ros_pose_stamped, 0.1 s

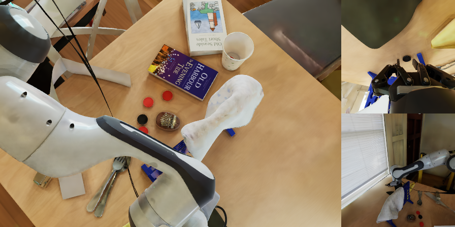R 677 1 25, -34 31 -89, -66 -75 -1, 50. Camera 687 -45 941, -16 20 -97, 77 64 0
pose: {position: {x: 0.6765, y: 0.0008, z: 0.0251}, orientation: {x: -0.910, y: 0.343, z: 0.217, w: 0.087}}
gripper: {position: 0.0499}

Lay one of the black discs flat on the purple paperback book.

pose: {position: {x: 0.6715, y: -0.0021, z: 0.0326}, orientation: {x: -0.914, y: 0.335, z: 0.215, w: 0.073}}
